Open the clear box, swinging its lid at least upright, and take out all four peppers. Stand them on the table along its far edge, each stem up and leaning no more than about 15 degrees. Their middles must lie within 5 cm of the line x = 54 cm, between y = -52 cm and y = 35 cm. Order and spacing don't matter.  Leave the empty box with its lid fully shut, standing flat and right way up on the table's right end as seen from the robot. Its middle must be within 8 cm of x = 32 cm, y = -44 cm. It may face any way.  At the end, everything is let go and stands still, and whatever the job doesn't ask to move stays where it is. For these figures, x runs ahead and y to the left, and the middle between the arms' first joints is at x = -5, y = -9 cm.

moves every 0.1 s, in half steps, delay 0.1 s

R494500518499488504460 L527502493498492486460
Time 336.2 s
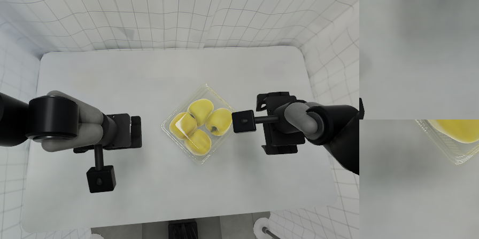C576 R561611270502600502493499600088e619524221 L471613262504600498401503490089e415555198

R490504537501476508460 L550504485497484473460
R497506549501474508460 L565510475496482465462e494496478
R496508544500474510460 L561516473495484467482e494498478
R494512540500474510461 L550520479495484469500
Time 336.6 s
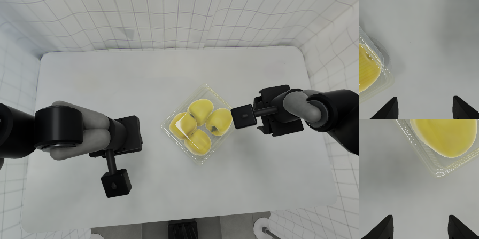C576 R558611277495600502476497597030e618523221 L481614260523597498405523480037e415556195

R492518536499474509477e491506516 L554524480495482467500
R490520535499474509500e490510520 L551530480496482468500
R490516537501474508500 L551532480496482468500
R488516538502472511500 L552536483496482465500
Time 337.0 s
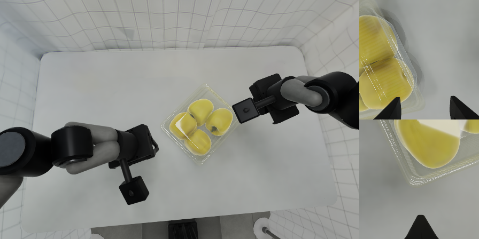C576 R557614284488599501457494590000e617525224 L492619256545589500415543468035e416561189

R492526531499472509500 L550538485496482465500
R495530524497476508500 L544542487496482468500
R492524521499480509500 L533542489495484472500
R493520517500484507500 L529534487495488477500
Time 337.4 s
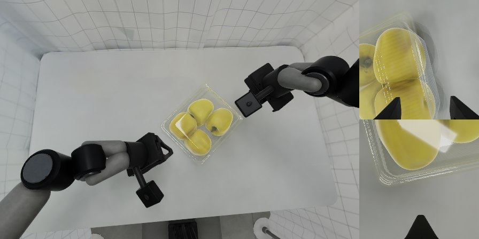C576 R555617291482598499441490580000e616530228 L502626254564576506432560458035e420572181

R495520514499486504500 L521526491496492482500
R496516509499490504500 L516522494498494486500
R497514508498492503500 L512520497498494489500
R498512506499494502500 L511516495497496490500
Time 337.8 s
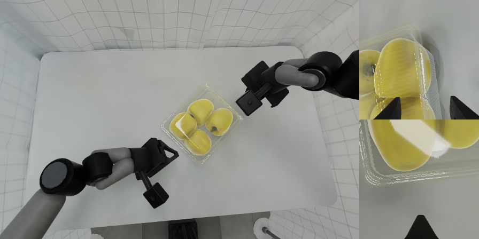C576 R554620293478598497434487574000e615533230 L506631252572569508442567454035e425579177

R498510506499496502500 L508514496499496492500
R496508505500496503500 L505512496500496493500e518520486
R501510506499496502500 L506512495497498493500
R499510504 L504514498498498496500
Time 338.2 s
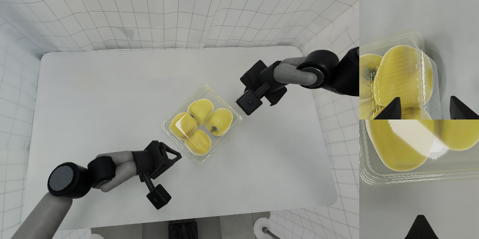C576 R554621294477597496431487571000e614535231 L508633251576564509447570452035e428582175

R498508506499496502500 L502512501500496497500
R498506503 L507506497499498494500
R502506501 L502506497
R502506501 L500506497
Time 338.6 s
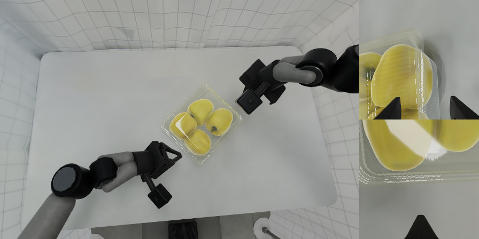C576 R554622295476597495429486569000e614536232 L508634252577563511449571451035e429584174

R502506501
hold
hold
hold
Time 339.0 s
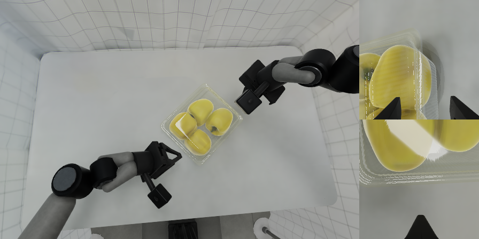C576 R554622295476597495430486570000e614536232 L508635251577563511449571451035e430584174

hold
hold
R500512500 L503508502
R499524502 L509516504
R497532500 L510514507
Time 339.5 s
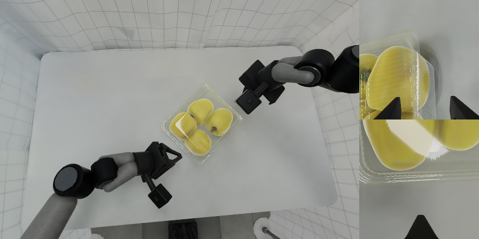C576 R554624295477597495429487570000e613537232 L509636251578562510450571450035e430585174

R493532500502498501500 L508508513
R493528500 L506508512500498500500
R492528497 L507508510
R492530494 L506508512
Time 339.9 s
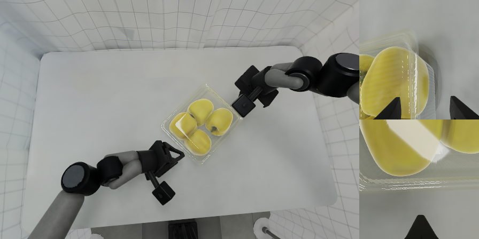C576 R554630295477597495429487569000e612541233 L511639252578562510451571450035e433587175

R492528494500498503500 L507506515
R494518495 L505502511
R490512493 L506500509
R487508491 L506502509
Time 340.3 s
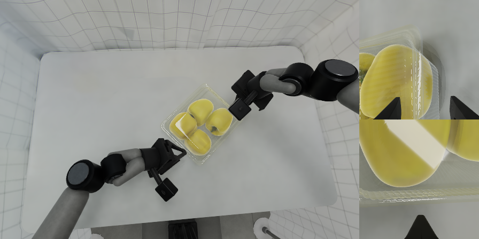C576 R553634295477597495428486568000e611543234 L513640254578561511451571449035e435589176

R485510489 L506502509
R488508489 L503502510
R487502491 L503502507
R485498489 L501502506
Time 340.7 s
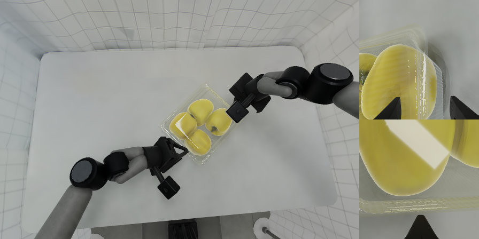C576 R552636293477597495428487569000e611544234 L514640255578561511451571449035e436590177

R487498491 L501500506
R485500487 L501500506
R484500488 L501500506
R484500488 L501500506
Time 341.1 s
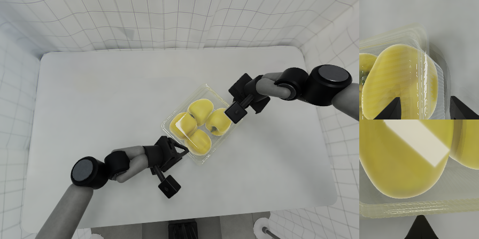C576 R552636293478597496429487569000e611544233 L514640256578561511451571450035e436590177

R485500487 L501500506
R485500487 L499500504
R483500486 L499500504
R484500488 L499500504
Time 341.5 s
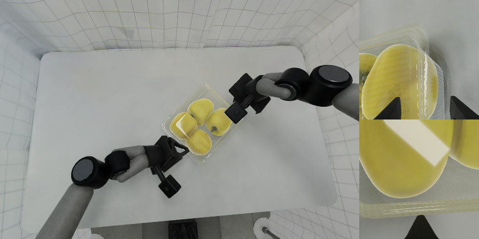C576 R552636293478598497429487569000e611544233 L514640256578561511451571450035e436590178

R484500488 L499500504
R484500488 L499500504
R484500488 L499500504
R484500488 L499500504
R484500488 L499500504
R484500488 L499500504
R484502488 L499500504
R484500488 L499500504
R485490494494498498506 L496488505494500491500
R486478499489500495500 L494476505488500482500
R480466503487508493500 L487468515491500474500
R485462507489514492500 L484462523498502472500
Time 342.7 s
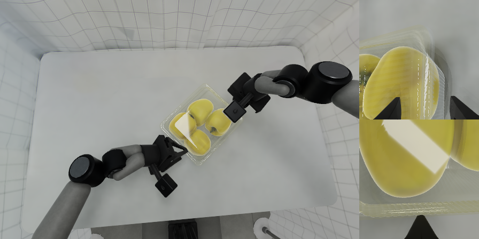C576 R551634293481598492430492571000e611543234 L513639255583555507457572446035e435590179

R489466502489518492500 L483464530505498469500
R493470500489520492500 L485466531509494467500
R493472500489520492500 L487466535506490465500
R490472500489520492500 L482464542505488466500
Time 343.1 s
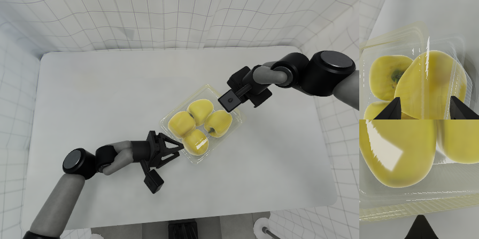C576 R550628293486598486440503580000e609540236 L511633258593535508474580446035e436591183

R490474503489520495500 L484464543502486467500
R489476505488518496500 L487464542499484467500
R489478509489514495500 L492466539495484469500
R489480512489510495500 L493464537495482469500
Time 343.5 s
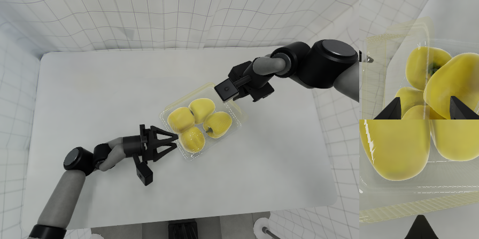C576 R550624294489597480452512587000e608539238 L507628265598514517498582443035e440593186

R487480515490506497500 L498466530493482468495
R487484518490504497500 L500468524493484468495
R485486521488504496500 L499470522488486472494
R481484523488502496500 L498468523484488474500
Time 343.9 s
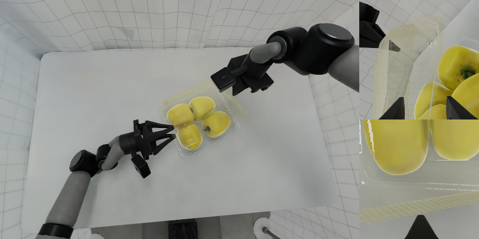C576 R548621296492596474456520587000e604539241 L506624270596496528521577440029e442595187

R496488519494500498500e474488519 L499480514491492486492
R514496518e489480509 L501490506498496496492
R521484515499500502540 L500494503501498498492
R521474515500504500540 L497496500500500500492
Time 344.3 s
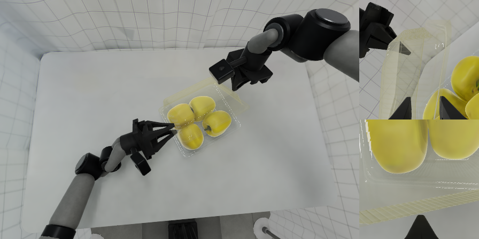C576 R548619299493595469455525586005e600538244 L506621272594488533531571436018e442595186

R522472514501504498540 L496498502500500500493
R523472516503504500540 L496498502500500500495
R519476514501504498540e498470499 L498496503500500500495
R517480510501502498531e494470501 L499496502500500500495
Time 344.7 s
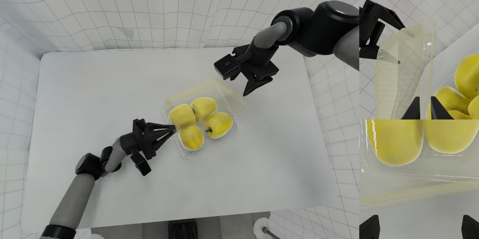C576 R550616300493595468455526586066e601536244 L506620272594488533531571437007e442595186

R516482516503502500515 L497496500502500501495
R511484515503504500505 L497500500500500503495
R516486512 L496502499
R516484512 L497504498
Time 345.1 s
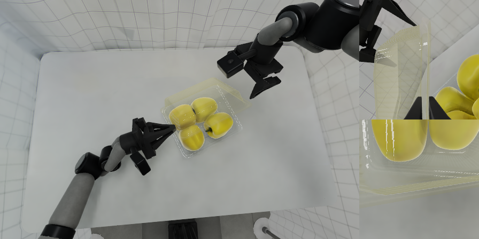C576 R551614300494595468455526585088e600532244 L506620272594488533531571437004e442595186

R515486511e496476499 L498502499500500500506
R513488509e494478501
R512490514
R502492511
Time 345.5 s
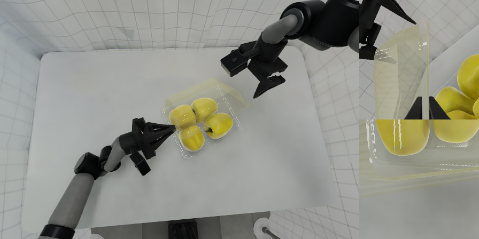C576 R553613300494594467456527586088e600530244 L506620272594488532531571437004e442595186

R503492512
R505492511
R503494510
R502496504
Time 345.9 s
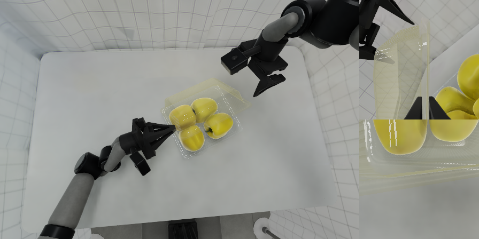C576 R553612301494595468456526586088e599529244 L506620272594488532531571437004e441595186

R503498502
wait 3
L493490510485500494500
L489478519471500486500
L487476518468506489500
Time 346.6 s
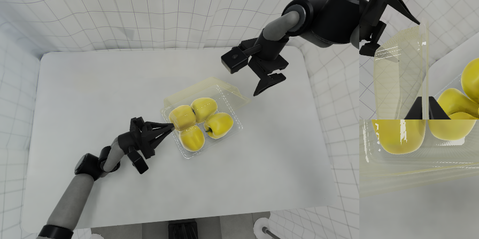C576 R553612301494595469456526586088e599529244 L505618273592485535536565433004e440593187

L486474517468508489500
L484476516468508489500
L485480514468510489500
L485482514468510489500
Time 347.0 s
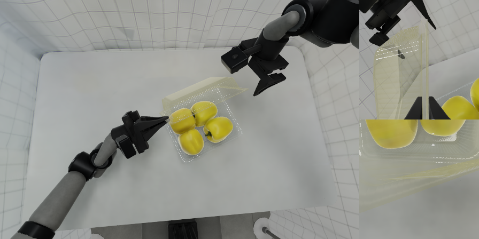C576 R553612301494595469456526586088e599529244 L501613277592483535539543418004e432585191

L485484514468512489500
L485488514467512491500
L487490515467512491500
L489494515467514491500
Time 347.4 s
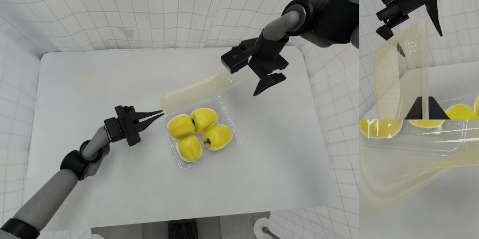C576 R553612301494595469456526586088e599529244 L497611280592483534537518409004e427579194

L492496514468514489500
L494496515468514489500
L494498515467514491500
L493500517466512493500
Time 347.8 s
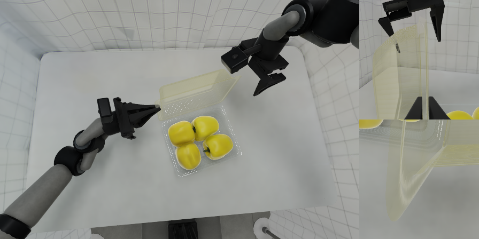C576 R553612301494595469456526586088e599529244 L495610283594482530529493405004e426575197

L493502517466512493500
L497504518467512494500
L499506519467512494500
L502510518466510493500
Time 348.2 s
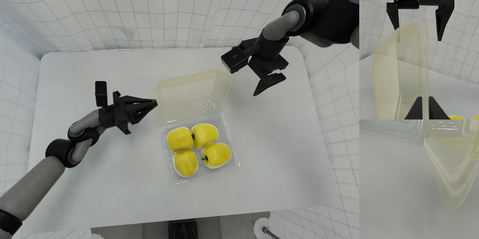C576 R553612301494595469456526586088e599529244 L493612287595485528522468408004e425572200

L503512520466510493500
L506516522466510493500
L506518522466508493500
L506518522464506492500
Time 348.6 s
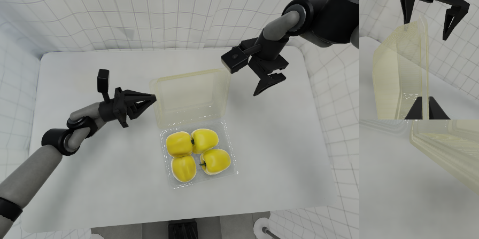C576 R553612301494595469456526586088e599529244 L492616292596487527515444418004e426572205

L506522522463506493500
L506524522465502490514
L506526522467496488507
L506526519469490485500
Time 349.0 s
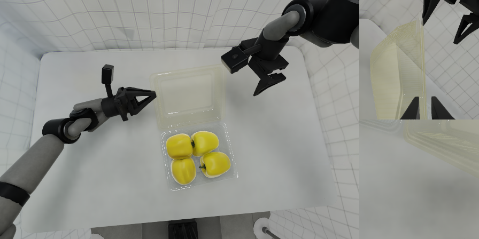C576 R553612301494595469456526586088e599529244 L492622296595489529511424436011e429573210

L505522521473486483500
L506526516471484486500
L503530512469482492500
L503528510468480499500
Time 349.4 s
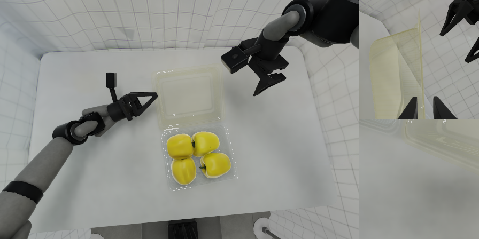C576 R553612301494595469456526586088e599529244 L492630299590489542509411456011e432577210

L504528508469480502500
L505524504472482505500
L502526501471480506500
L504528498469486509500
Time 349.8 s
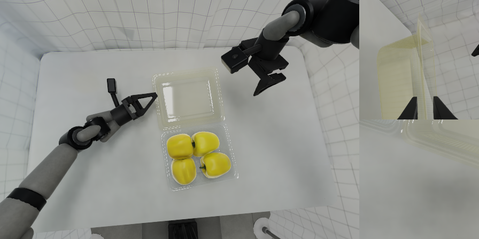C576 R553612301494595469456526586088e599529244 L491637301582502558517404479011e432578207

L506530499467490511500
L484510498483496507516
L466490495497502500516
L452462495502504501540
